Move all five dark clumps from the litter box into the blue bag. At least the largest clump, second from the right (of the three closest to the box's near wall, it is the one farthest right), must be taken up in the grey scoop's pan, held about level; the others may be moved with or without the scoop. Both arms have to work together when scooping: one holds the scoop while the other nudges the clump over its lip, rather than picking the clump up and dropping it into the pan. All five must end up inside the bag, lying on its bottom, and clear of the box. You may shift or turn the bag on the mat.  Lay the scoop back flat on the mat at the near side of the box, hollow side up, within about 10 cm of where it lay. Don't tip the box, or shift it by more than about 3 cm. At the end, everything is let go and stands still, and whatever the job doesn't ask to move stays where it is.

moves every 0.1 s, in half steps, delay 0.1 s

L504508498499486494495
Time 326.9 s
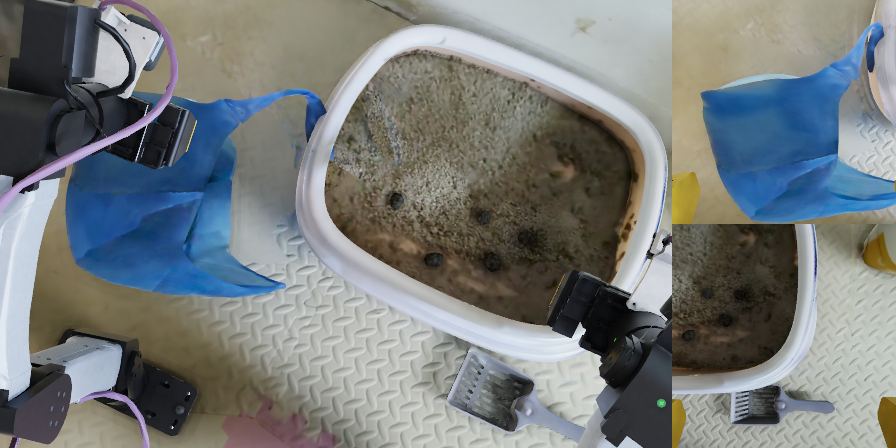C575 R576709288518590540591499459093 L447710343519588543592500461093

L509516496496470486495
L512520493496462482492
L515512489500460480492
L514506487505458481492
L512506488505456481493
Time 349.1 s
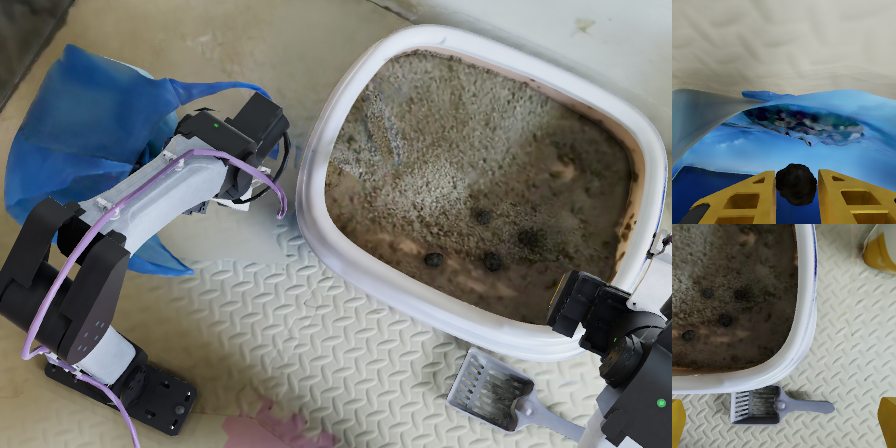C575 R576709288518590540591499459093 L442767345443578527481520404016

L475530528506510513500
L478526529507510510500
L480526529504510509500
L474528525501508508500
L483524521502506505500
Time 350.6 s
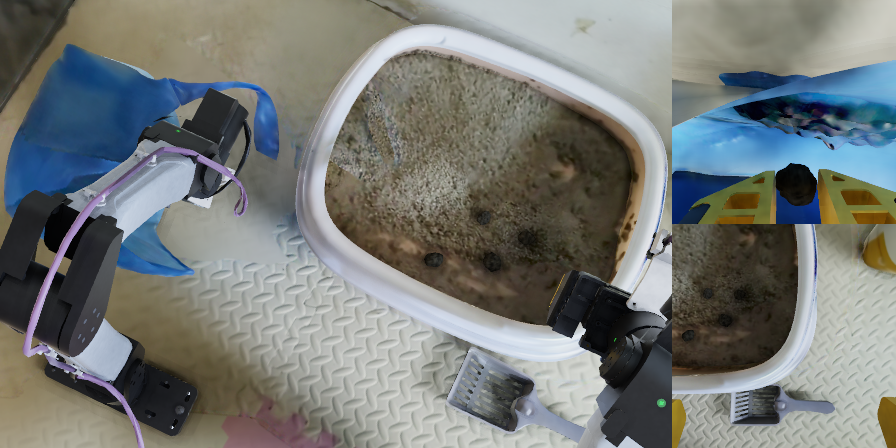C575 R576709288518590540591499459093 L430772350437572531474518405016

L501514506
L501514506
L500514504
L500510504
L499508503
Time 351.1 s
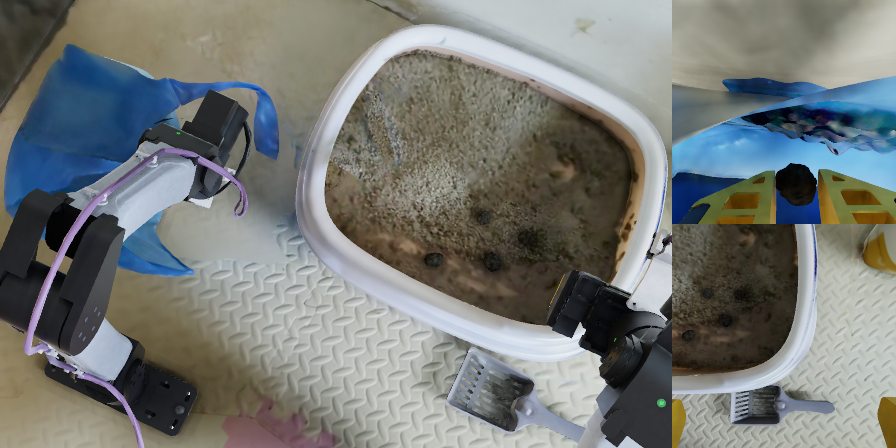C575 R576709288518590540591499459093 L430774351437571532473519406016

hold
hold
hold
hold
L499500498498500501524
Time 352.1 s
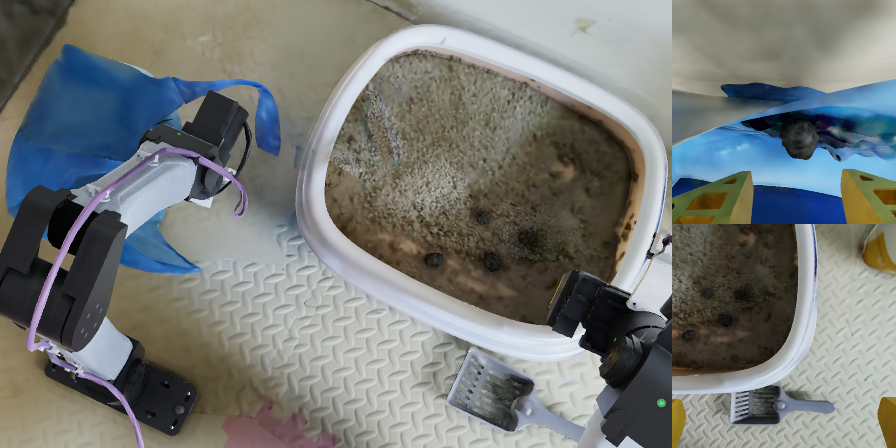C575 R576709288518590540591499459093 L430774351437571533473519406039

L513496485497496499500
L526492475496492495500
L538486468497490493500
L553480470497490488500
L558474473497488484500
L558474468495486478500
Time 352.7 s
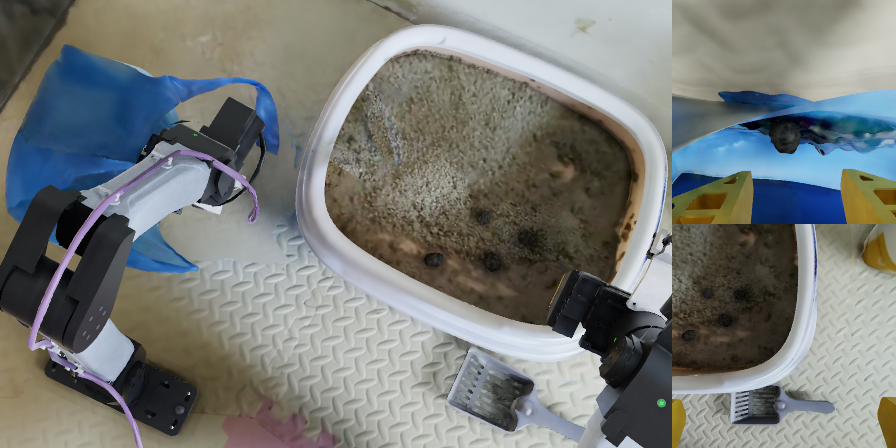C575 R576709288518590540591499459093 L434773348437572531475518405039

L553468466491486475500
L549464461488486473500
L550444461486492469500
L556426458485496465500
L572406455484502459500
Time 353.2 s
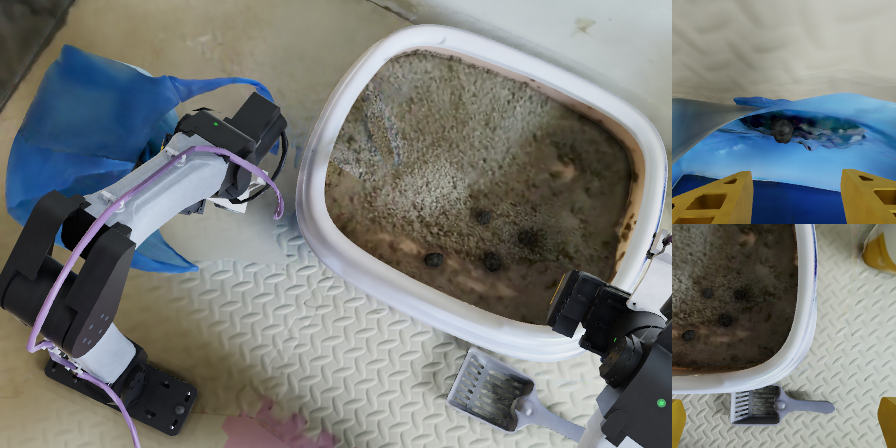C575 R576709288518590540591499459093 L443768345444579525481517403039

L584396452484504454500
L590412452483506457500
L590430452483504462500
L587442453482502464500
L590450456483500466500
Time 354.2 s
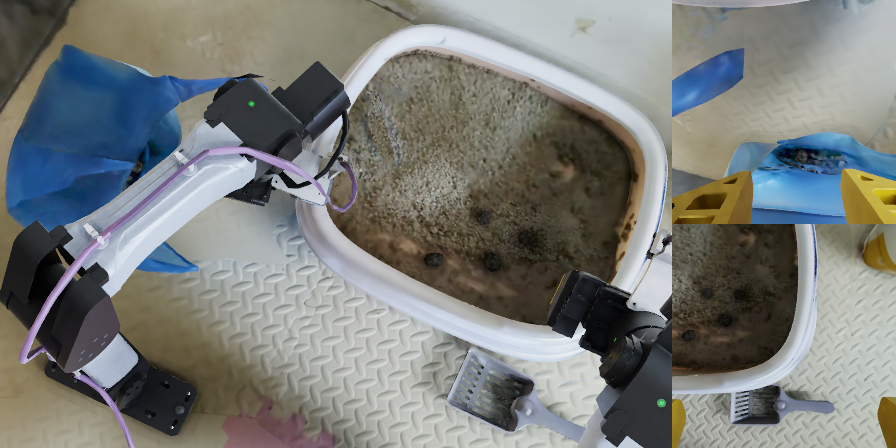C575 R576709288518590540591499459093 L475746339479596521476516404039

L598474470485502470500
L583478470486502473500
L583482470485502476500
L589486470483502477500
L604486472482502473500
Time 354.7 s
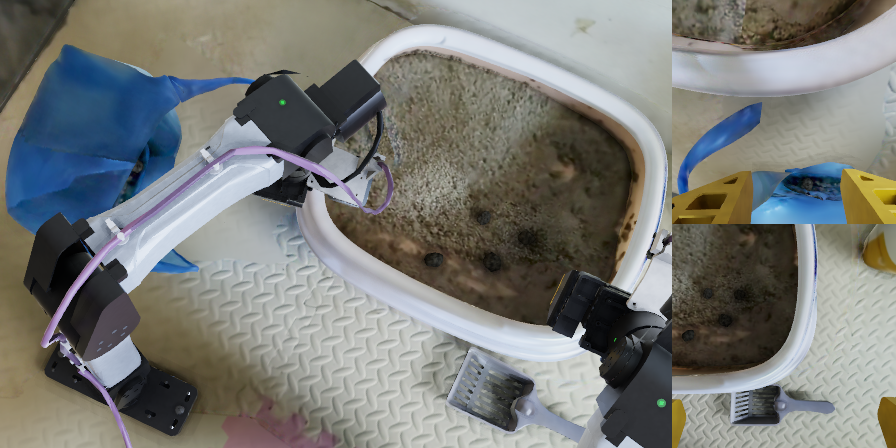C575 R576709288518590540591499459093 L488743338490598519474516405039

L581488471484500479500
L579494472484500479500
L584500472484500479500
L595504474484502479500
L604514474483502477500
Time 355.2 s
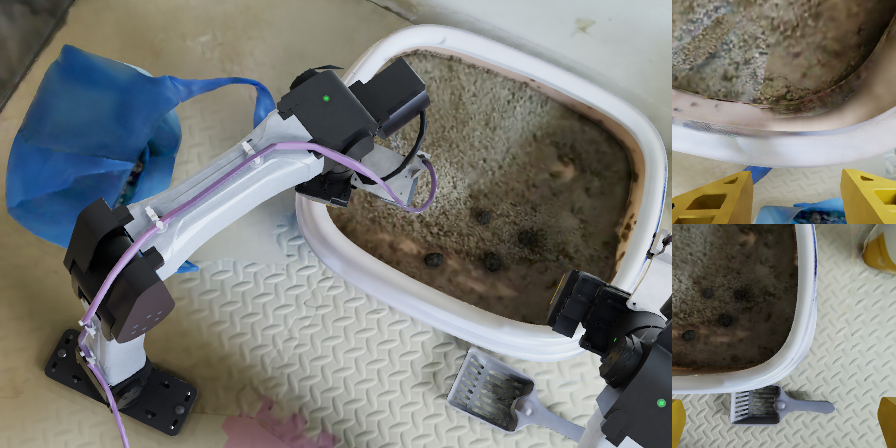C575 R576709288518590540591499459093 L504745338498599514472513405039

L608518477483502477500
L606518478485500476500
L609522481487500475500
L612524482488500473500
L606520482489500474500
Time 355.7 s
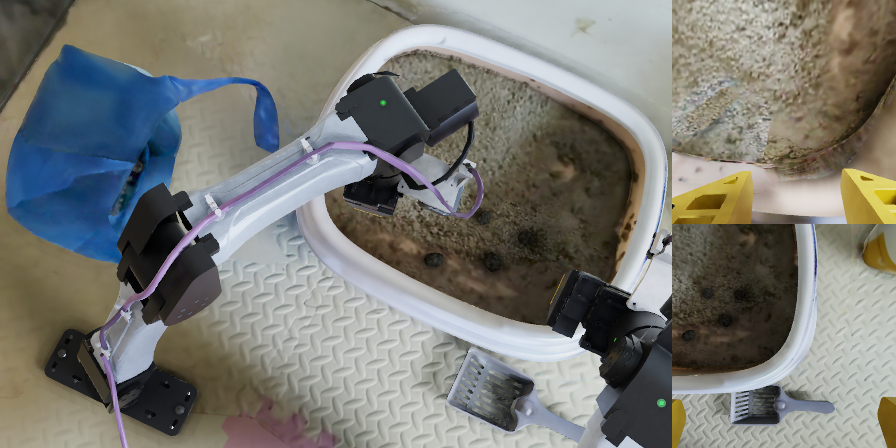C575 R576709288518590540591499459093 L517752336502600508470508405039

L607522484489500474500
L610524482487500475500
L597518482488500477500
L598522479488500477500
L600524478488500477500
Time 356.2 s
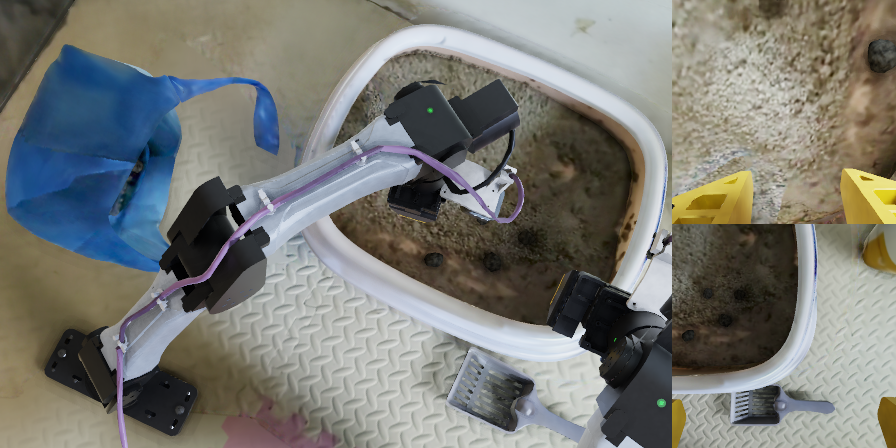C575 R576709288518590540591499459093 L532761337507600505469507405039

L585512480489500479500
L582518477488500481500
L578518474486500482500
L584516477488500481500
L577516471486500482500
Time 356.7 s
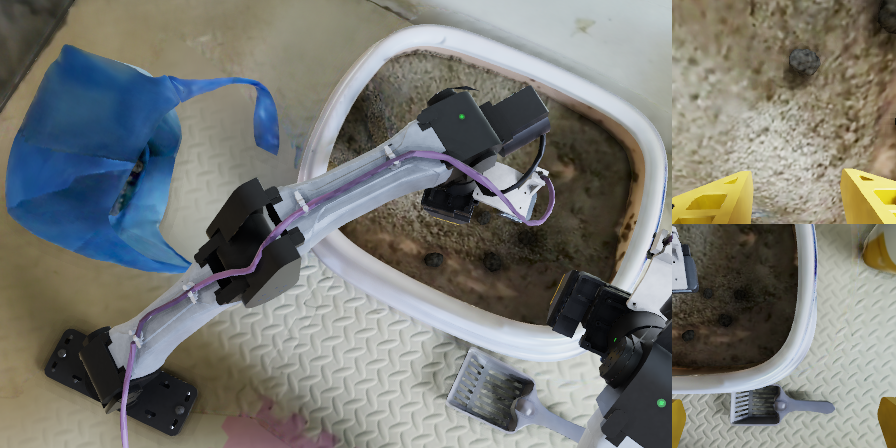C575 R576709288518590540591499459093 L544766338513599504469508405039

L558516468485500487500
L544514466485500491500
L535518470487500490500
L534526472488500488500
L527534471487500490500
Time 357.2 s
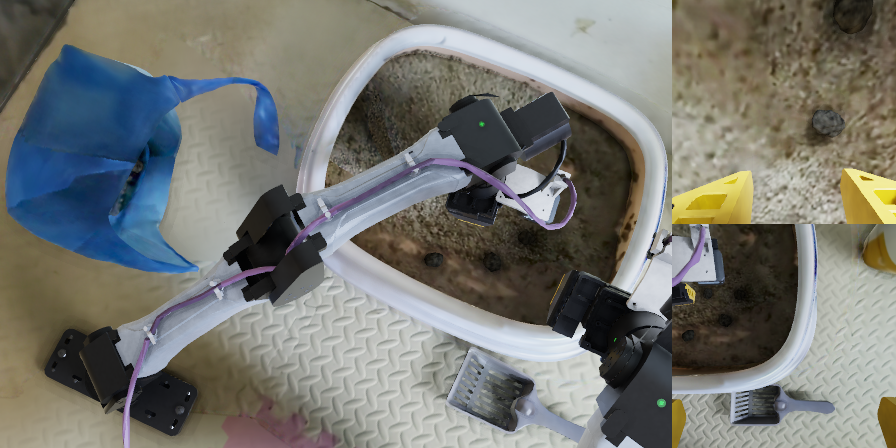C575 R576709288518590540591499459093 L551772338516599503468508406039

L533520475491500484500
L541494480493498479500
L539490479493498479500
L500500500500500500500
L500500500500500500500
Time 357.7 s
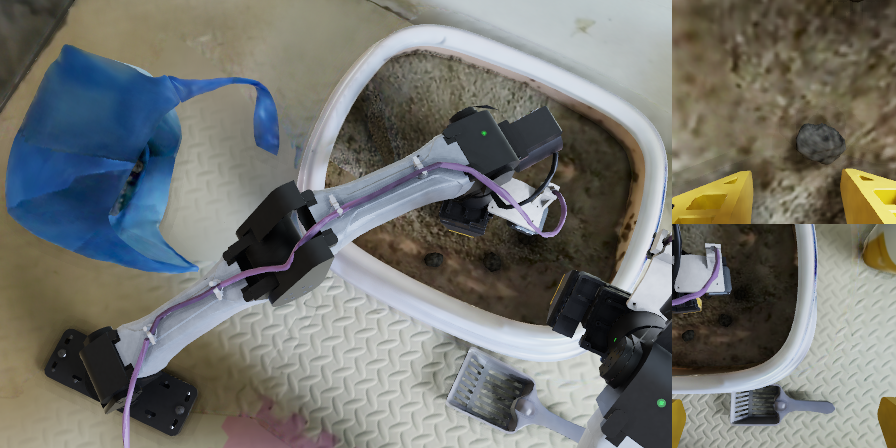C575 R576709288518590540591499459093 L549780337512599501468504405039

hold
L504498498
L503492497
L500484496498500501500
L503476497
L507468497499500498500
L520474485493500490500
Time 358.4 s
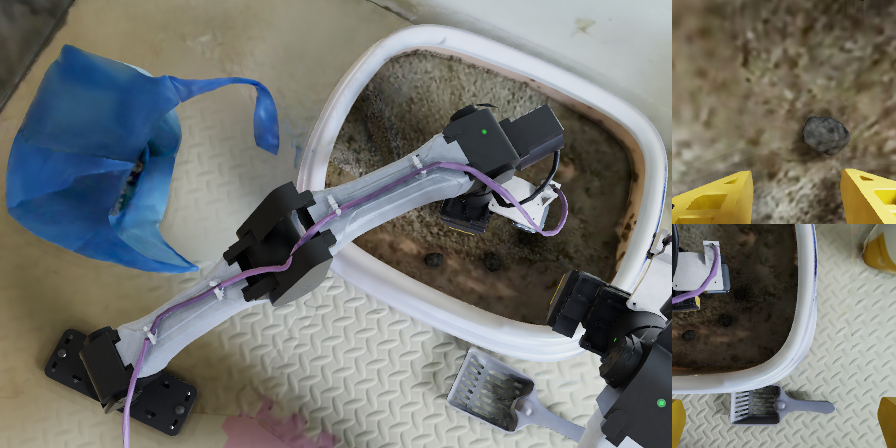C575 R576709288518590540591499459093 L549778338512599503468506405039

L527484471489500485500
L525490472487500486500
L530486469488500483500
L544472470491500474500
L542478471491500475500
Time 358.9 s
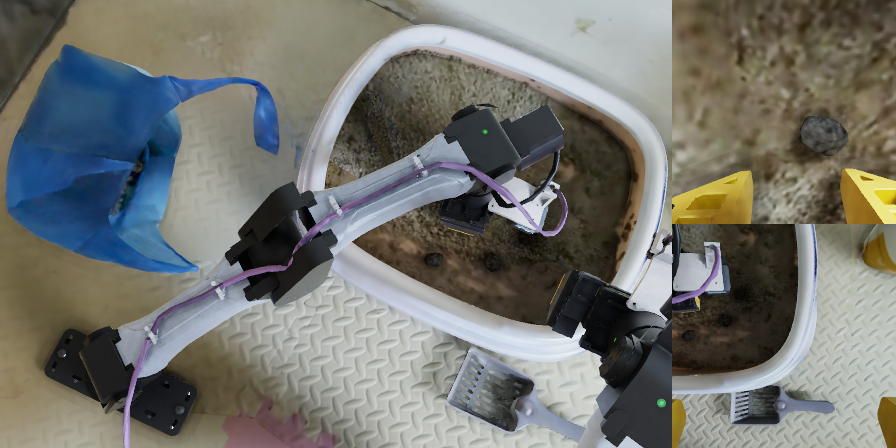C575 R576709288518590540591499459093 L549780337510599501468505405039

L538478472492500477500
L538480472490500478500
L538486472489500481500
L536492471489500481500
L536492471490500482500
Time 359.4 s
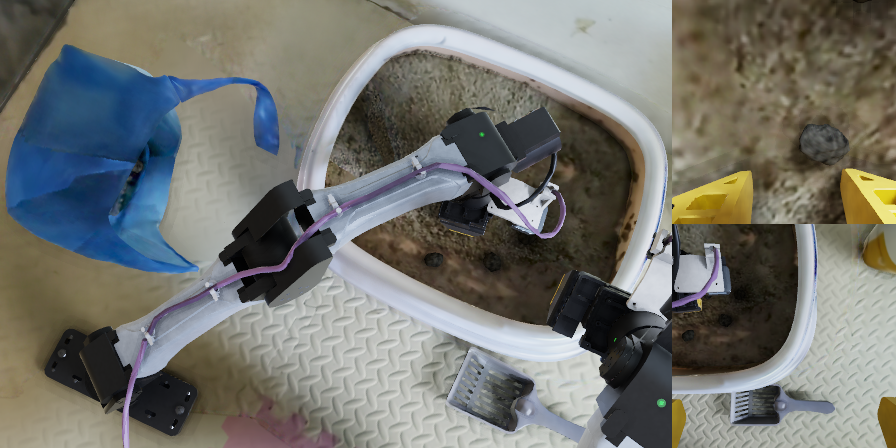C575 R576709288518590540591499459093 L549780337513599502468506405039

L531498471489500485500
L528502470489500485500
L528504470488500488500
L528504470488500488500
L528504470488500488500
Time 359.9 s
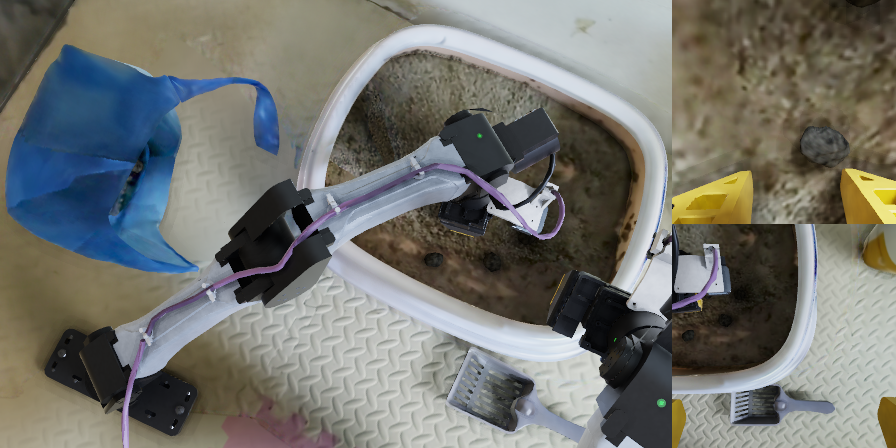C575 R576709288518590540591499459093 L550780337515599502468507405039

L528504470488500488500
L528504470488500488500
L528504470488500488500
L527504471489500490500
L525504472489500490500
L526504474489500490500
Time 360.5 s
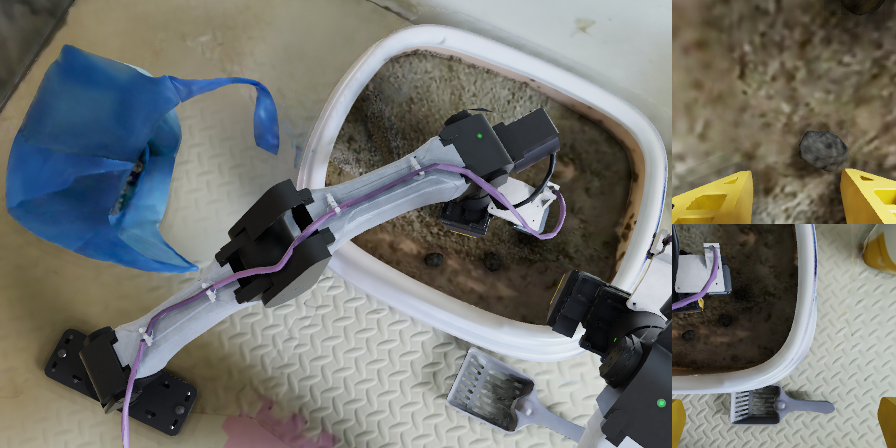C575 R576709288518590540591499459093 L550780337516599502469506405039

L524504474490502491500
L524504474490502491500
L520504476492502492500
L511504486494500496500
L501504497
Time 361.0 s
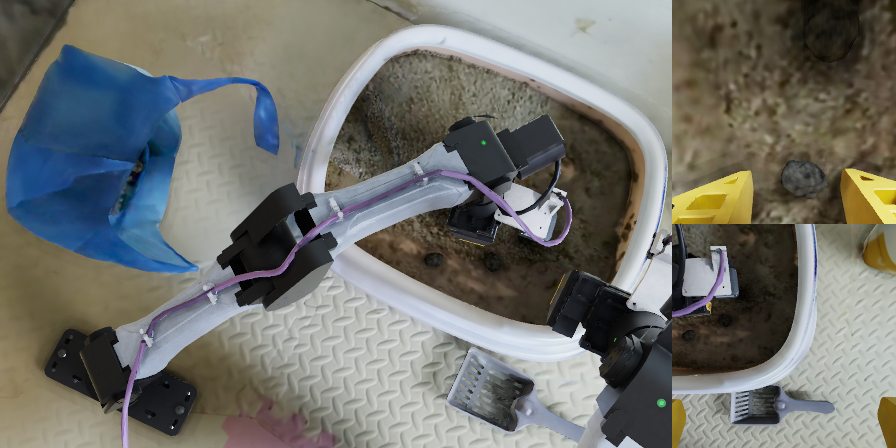C575 R576709288518590540591499459093 L553780334520598498469505405039

L497504499
L496504502
L496504502
L496504502
L496504502
L496504502
L496504502
L496504502
L496504502
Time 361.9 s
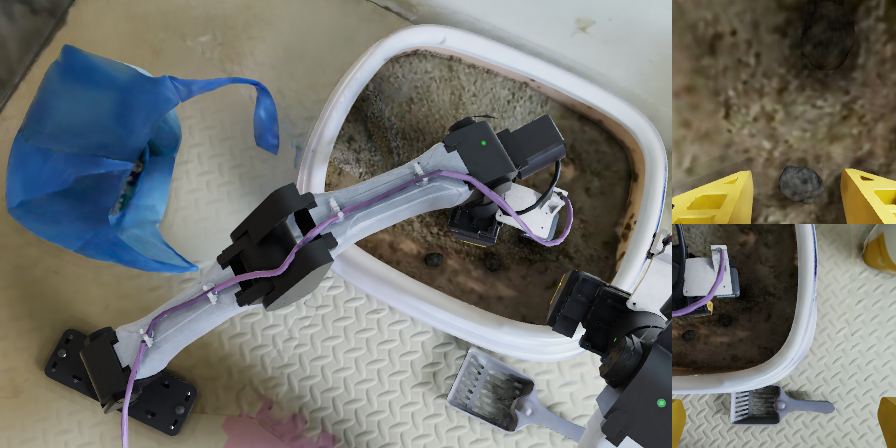C575 R576709288518590540591499459093 L554780333521598497469504405039

L496504502501500502495
L496504502501500502495
L496504502501500502492
L496504500501500502492
L496504500501500502492
L495504498501500502492
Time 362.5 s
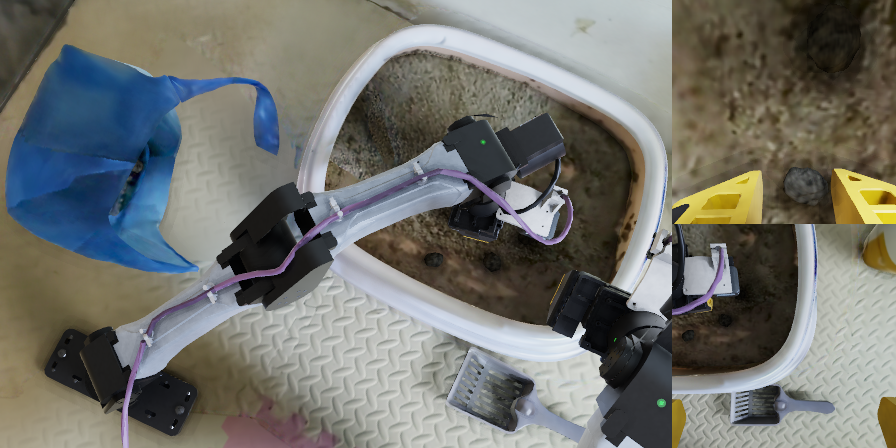C575 R576709288518590540591499459093 L554780334522598497469504405027

L495504498500502504492
L494504496500502504492
L493504494500502504492
L493504494500502504492
L492504492500502504492
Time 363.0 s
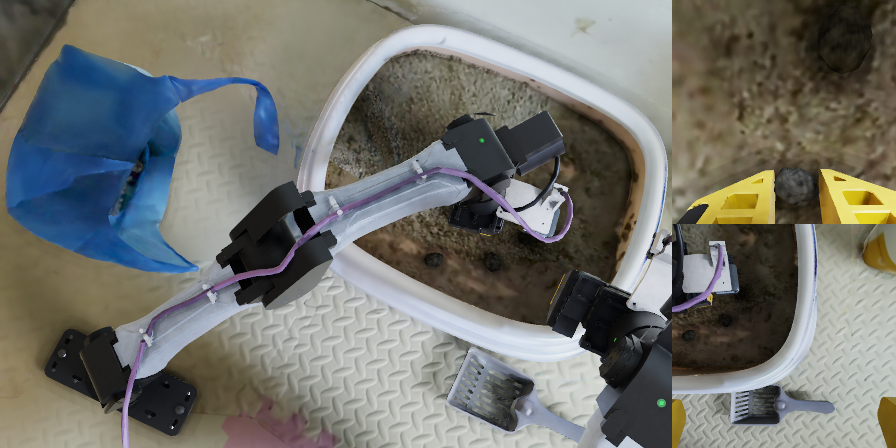C575 R576709288518590540591499459093 L555780335523597498470505405017

L492504492500502504495
L493504494500502504495
L487490490499500507506
L484474488497500508500
L483458490497500508500
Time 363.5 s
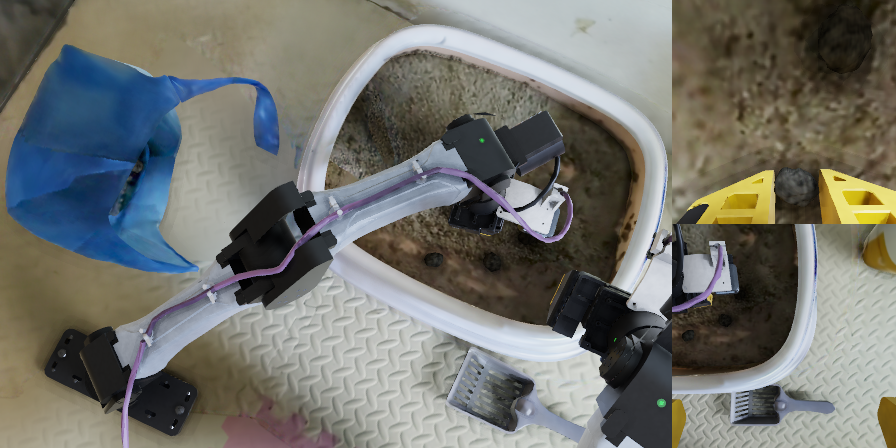C575 R576709288518590540591499459093 L554780334522598498470504405017

L489440494
L507426506503500497500
L520416515508500488500
L512420517510500487500
L494430516509498492500
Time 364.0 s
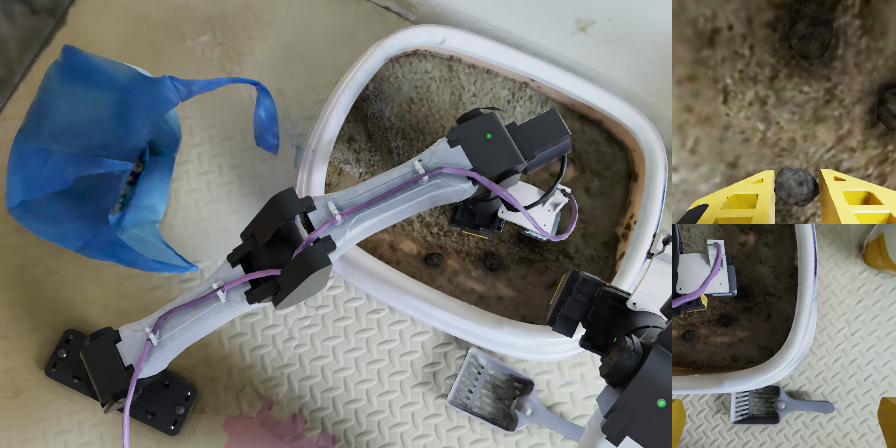C575 R576709288518590540591499459093 L553775332517598495469500405017

L478436514510498493500
L469428518514498492500
L459400527519498489500
L467366540528498479500
L494366546529498472500
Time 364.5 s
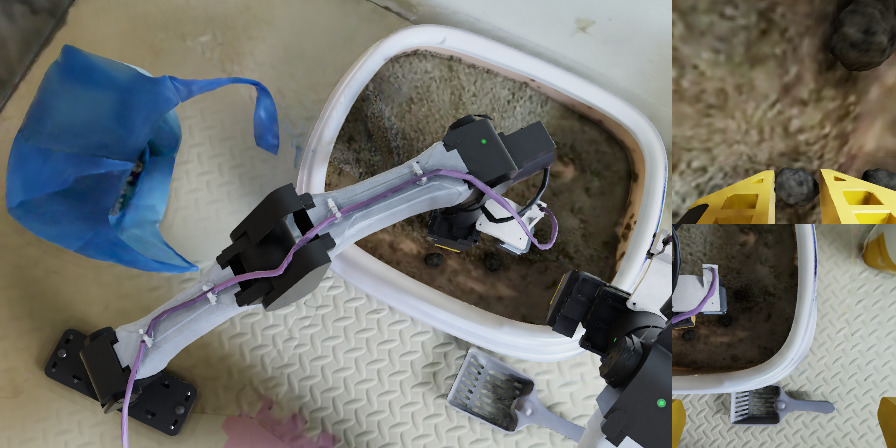C575 R576709288518590540591499459093 L542778328503599490469491405017

L480370548528498475500
L464382548529496481500
L441386545527496486500
L439378546529496485500
L454380544528498484500
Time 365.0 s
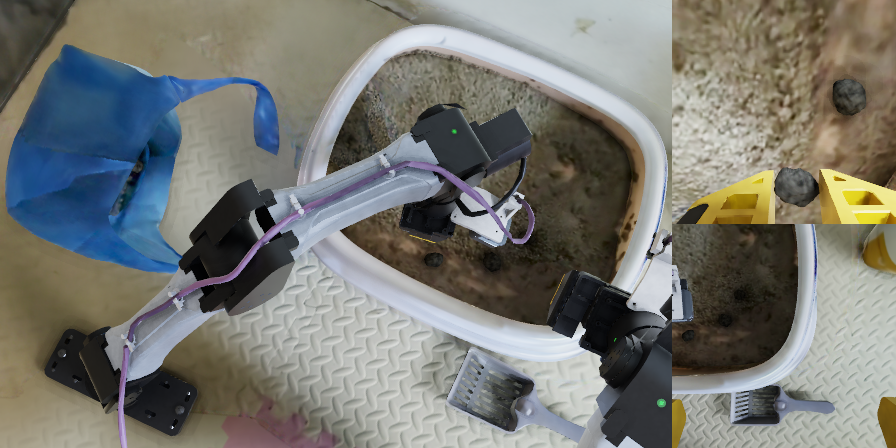C575 R576709288518590540591499459093 L532768329502600495470496405017

L448384540529498485500
L436392534526498491500
L430398530524498494500
L426394535525496493500
L419396533526498495500
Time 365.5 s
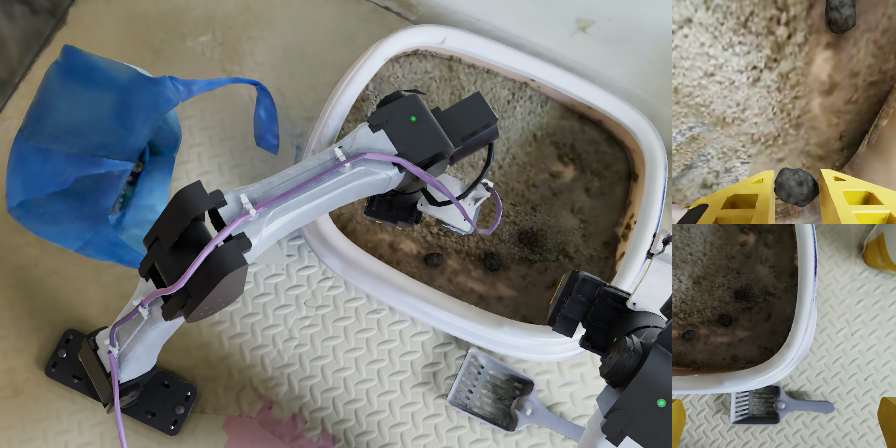C575 R576709288518590540591499459093 L520758332500600502470502405017

L414400529524498496500
L410404528525498498500
L408412529526498500500
L407420527524498500500
L405432528525498502500
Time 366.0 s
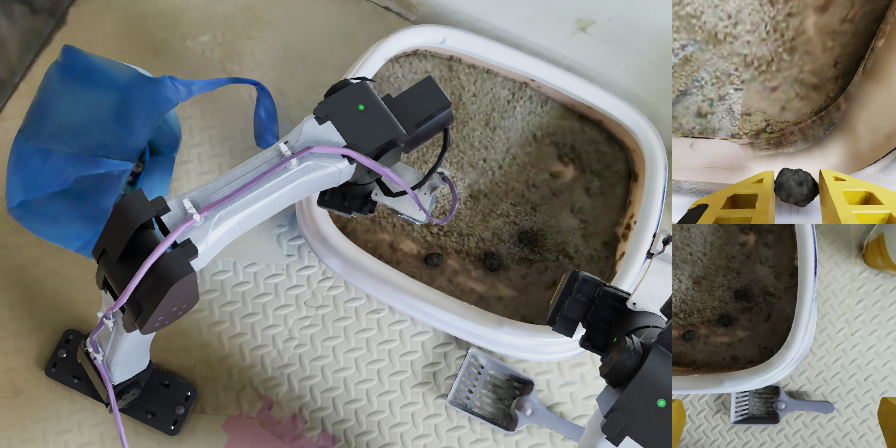C575 R576709288518590540591499459093 L503750334494600507471505404017

L401440528524496505500
L401448528525496507500
L402456530526498508500
L402462530526498510500
L405466533526498510500
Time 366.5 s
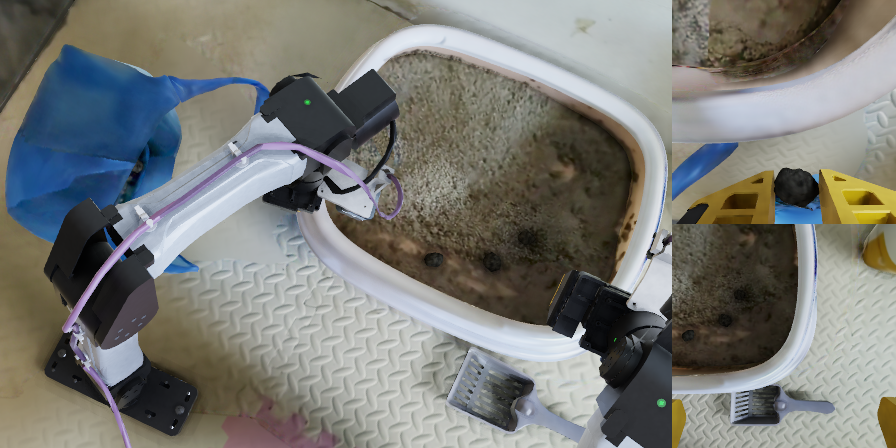C575 R576709288518590540591499459093 L486750335483598509472504404017

L409472537528498510500
L412476543530498509500
L415480546532498508500
L419484550534496509500
L422488552535496511500
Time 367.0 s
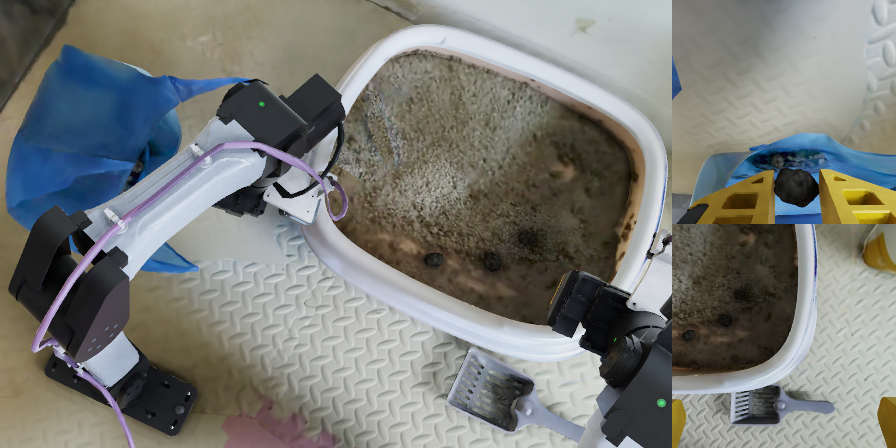C575 R576709288518590540591499459093 L467755335468594509474501403017

L423492553536496513500
L450480550535498504500
L457486552535498506500
L461488552535498506500
L457496547533496510500
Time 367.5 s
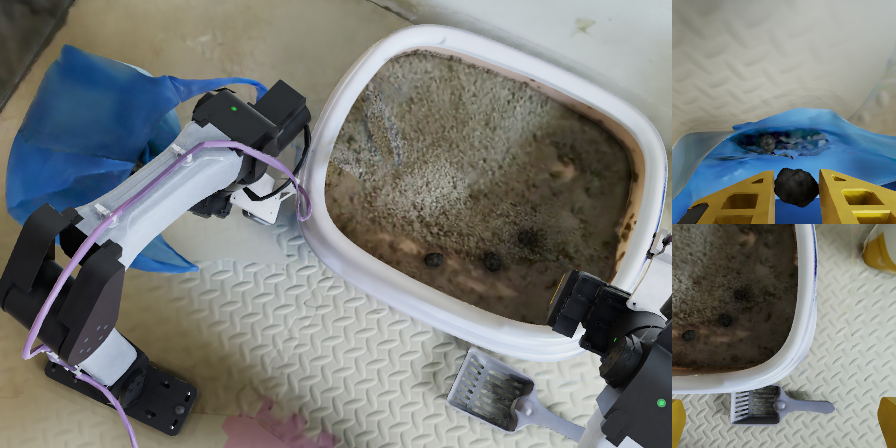C575 R576709288518590540591499459093 L454761338457590512476501403017

L460492548533496510500
L473484549531498506500
L478486545528498505500
L482486538524498505500
L482488534522498506500
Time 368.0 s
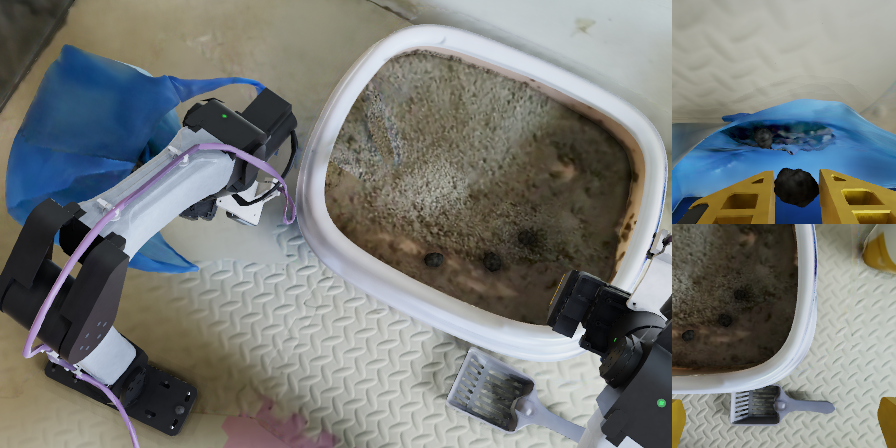C575 R576709288518590540591499459093 L448766339450585515477504403017

L484488533519498505500
L484490533519496505500
L484490533519496505500
L483490531519496505500
L487484530520496502500
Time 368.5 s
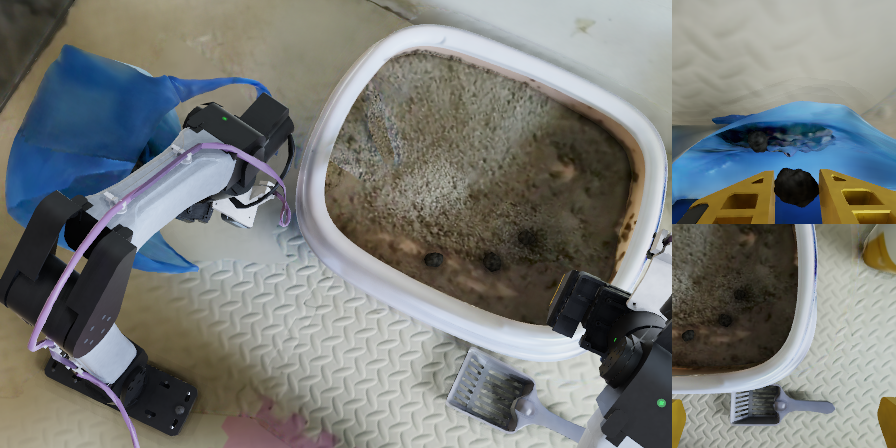C575 R576709288518590540591499459093 L445768339447583514478502403017

L490480533520498500500
L495476533522498499500
L495476533522498499500
L494476531520498500500
L496476530519498498500
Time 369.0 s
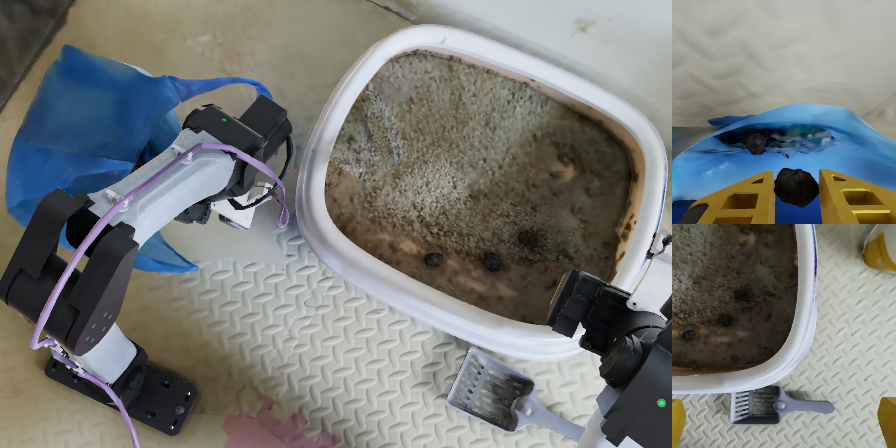C575 R576709288518590540591499459093 L444769339446583515478503403017

L497478528517498499500
L501478522514498498500
L503480516512500497500
L506482513509500496500
L507484510507500495500
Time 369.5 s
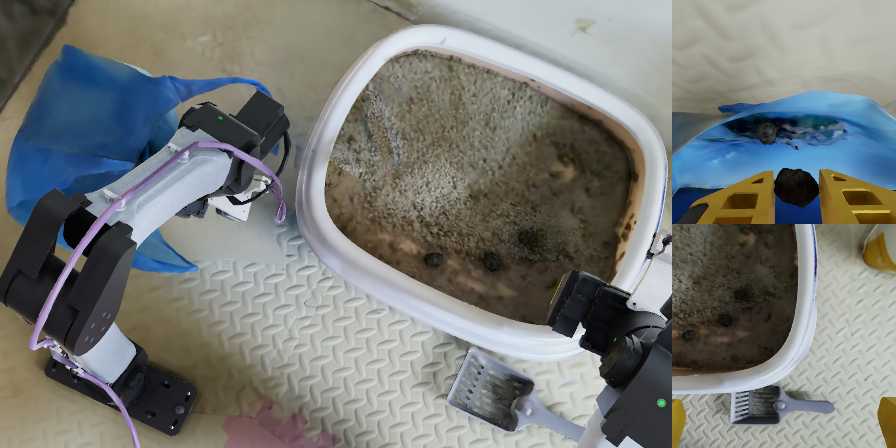C575 R576709288518590540591499459093 L443768342444581519478507403017

L505490507
L503496503
hold
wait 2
L490512507505498507500
L480524513510496513500
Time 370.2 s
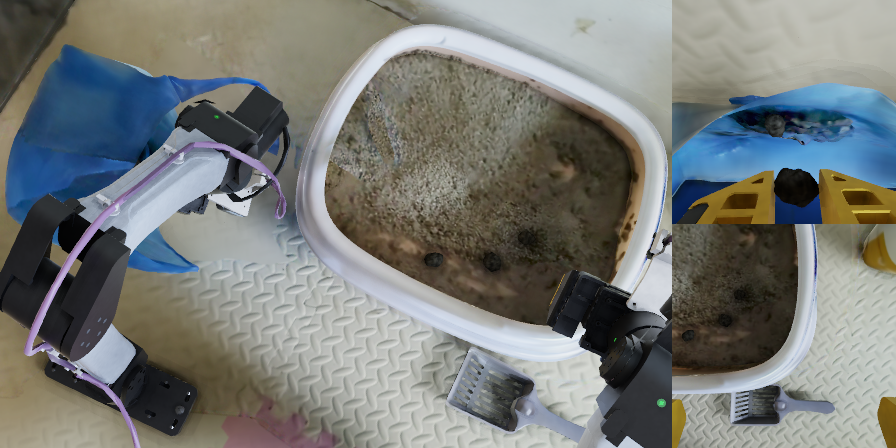C575 R576709288518590540591499459093 L444766343445581521479510403017

L464534513511494519500
L451544508508494523500
L458544499501494522500
L458540499499496518500
L462536499498496516500
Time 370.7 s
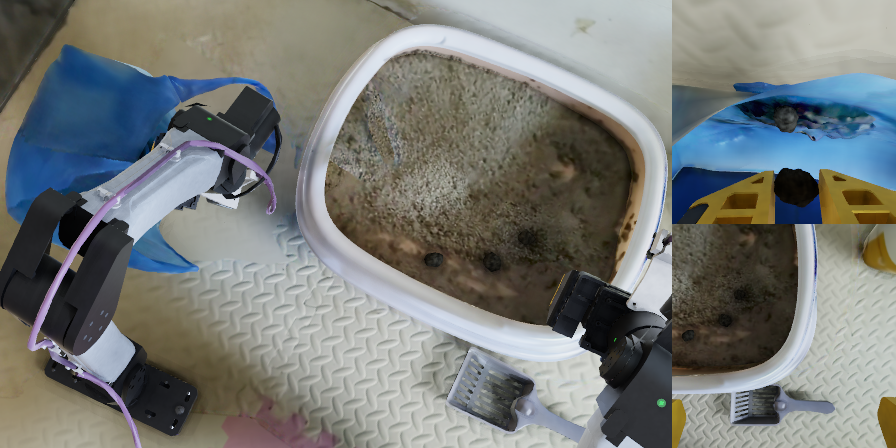C575 R576709288518590540591499459093 L439768347440576525481517403017

L457536497496498515500
L466532493493500514500
L472532490490500513500
L473530488490500513500
L469530485489500514500
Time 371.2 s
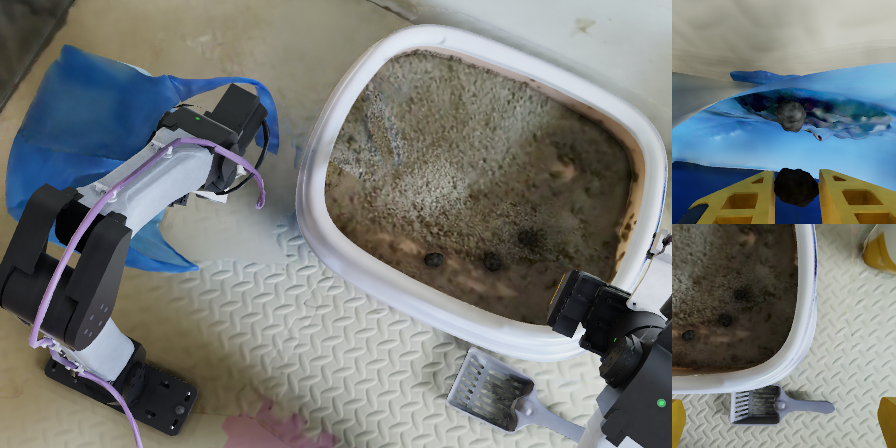C575 R576709288518590540591499459093 L434769348437573526483520403017

L467532484489500514500
L469532483489500514500
L471530484488500512500
L478528484490500511500
L482528484489502509500
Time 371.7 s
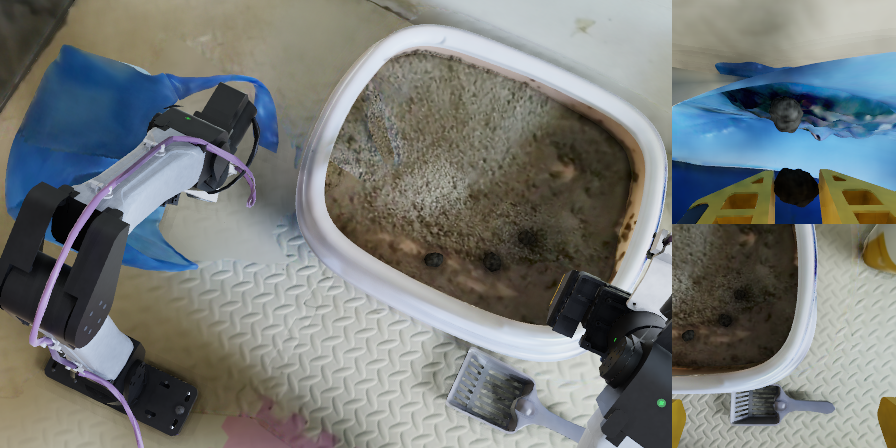C575 R576709288518590540591499459093 L430770348435572525484519403017

L486528482489502509500
L486526482489502509500
L486524482489502509500
L486524482489502509500
L489522485489500509500
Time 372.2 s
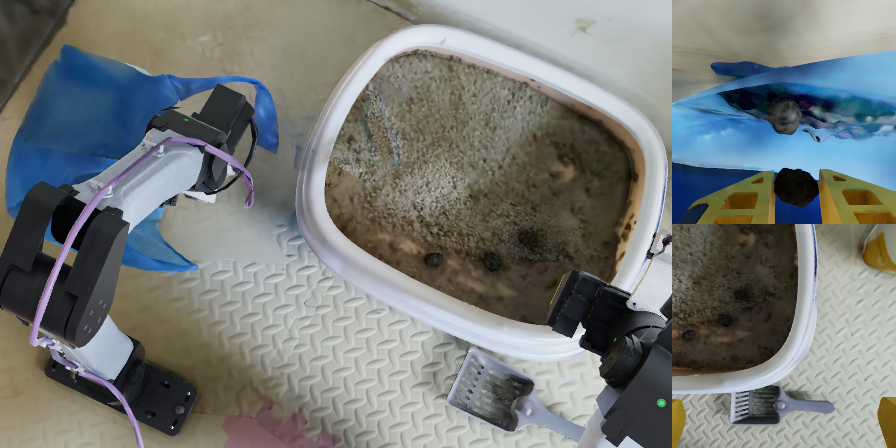C575 R576709288518590540591499459093 L430771348434571524484518403017

L494514492493500505500
L498506496
hold
hold
hold
L499500498500500500523
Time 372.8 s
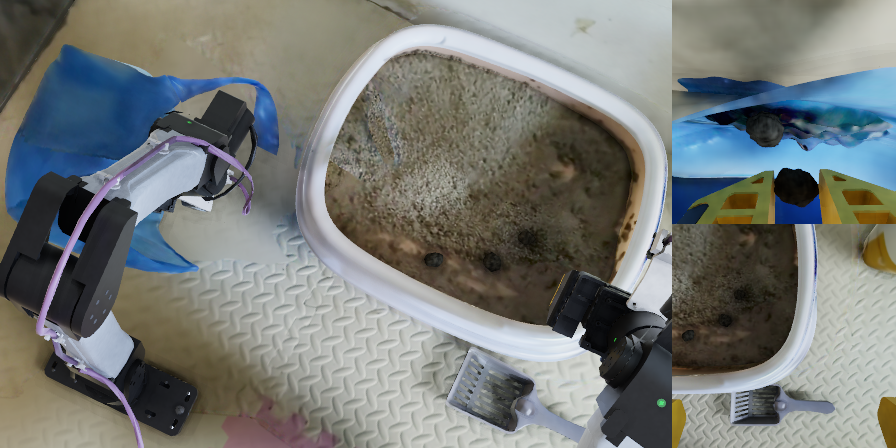C575 R576709288518590540591499459093 L428774347432570522483514402017

L499500498500500500523
L500500500500500500514
L501498502
hold
hold
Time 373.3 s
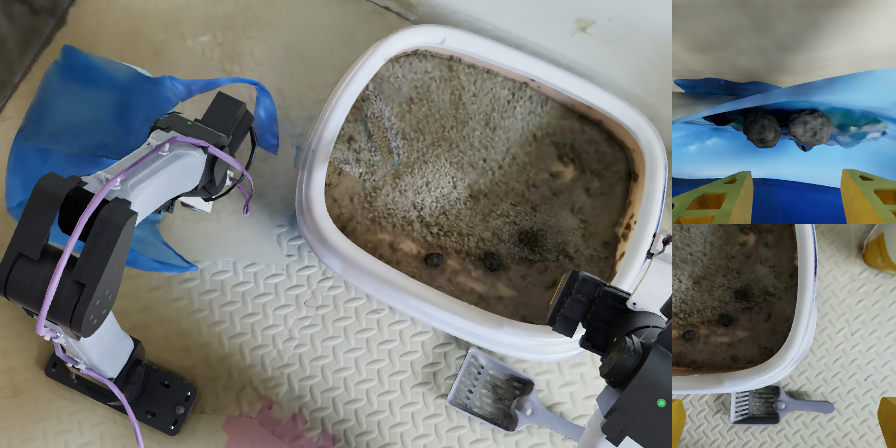C575 R576709288518590540591499459093 L428774346432570522483513402039

L516494493498500496500
L530492485495500493500
L546488480492502491500
L558482477490504487500
L561476480488502481500
L559472476487502480500
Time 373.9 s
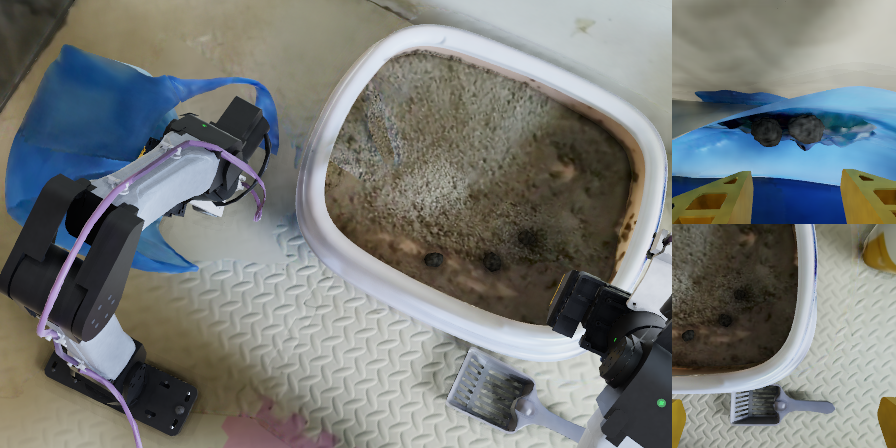C575 R576709288518590540591499459093 L434773345434572523480512403039

L552464475485500476500
L549456472484502472500
L554438468485498465500
L563422464487494460500
L583412459487494455500
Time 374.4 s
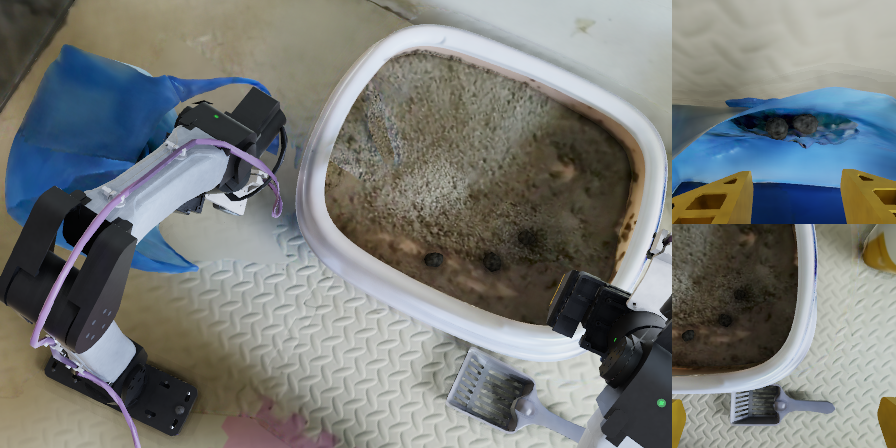C575 R576709288518590540591499459093 L443767344445581520479511403039

L594408455486490454500
L595422452485490456500
L592434451486488458500
L588444451485488461500
L564458457487490471500
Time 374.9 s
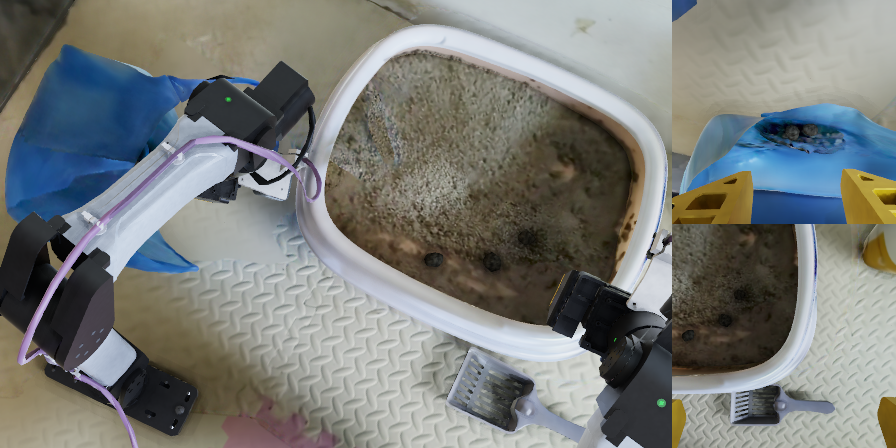C575 R576709288518590540591499459093 L460753342465592519484514402039

L569464463488490473500
L575470463488490473500
L592466466490492467500
L577476471488492473500
L579482470487492475500
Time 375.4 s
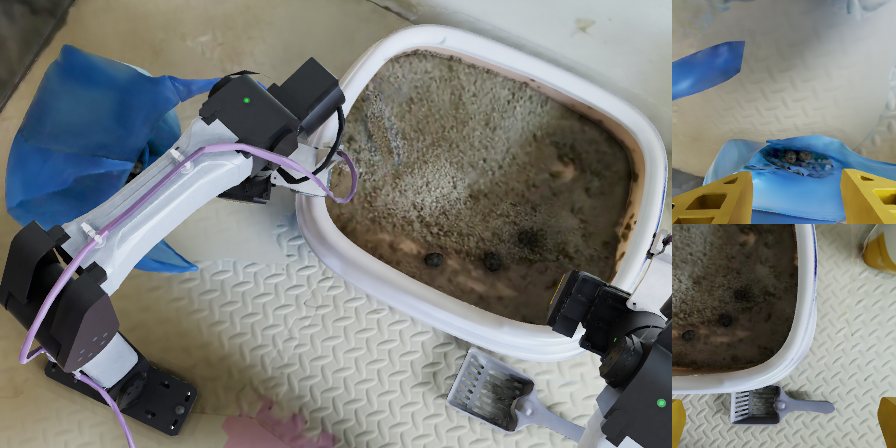C575 R576709288518590540591499459093 L474746339480596519488517402039

L584484468487490475500
L599480468487492471500
L579484470487492475500
L579488472487492475500
L586492471487492475500
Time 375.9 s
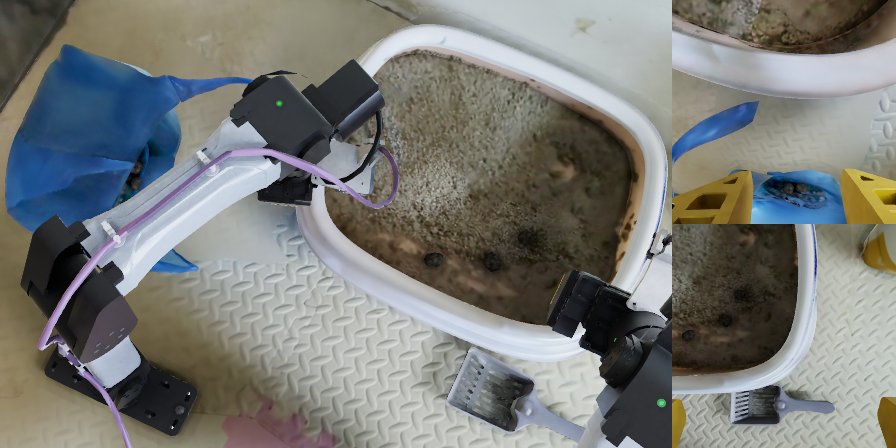C575 R576709288518590540591499459093 L487743338492598519492518402039

L604494472486492473500
L589494474488494477500
L591500478489492474500
L595506478491492474500
L613508479491492469500
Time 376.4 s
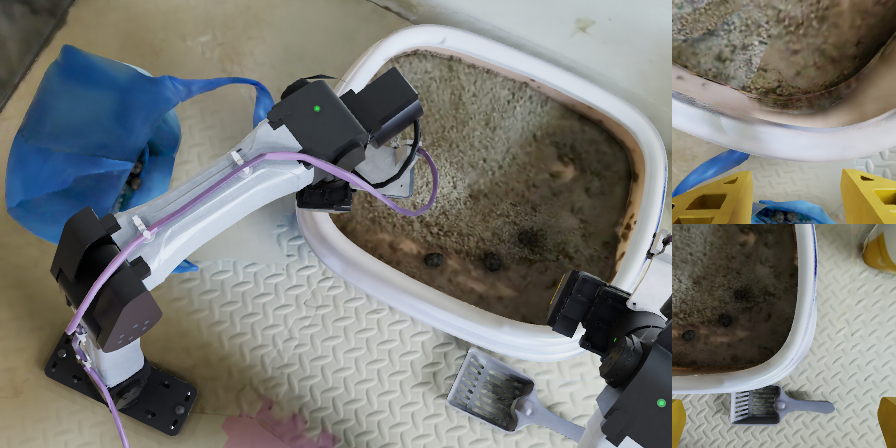C575 R576709288518590540591499459093 L500744335499599515496515401039

L601506482492494471500
L603508486493494468500
L607510484493494468500
L617512484493494468500
L625518482492494466500
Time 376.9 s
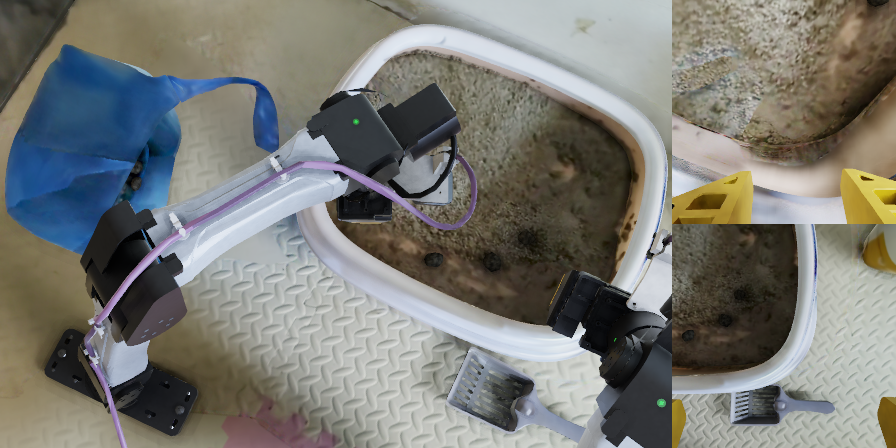C575 R576709288518590540591499459093 L513748333507599514499514401039

L626520480492494466500
L615516483492494466500
L616514482492494466500
L621516482491494465500
L615514483490496467500
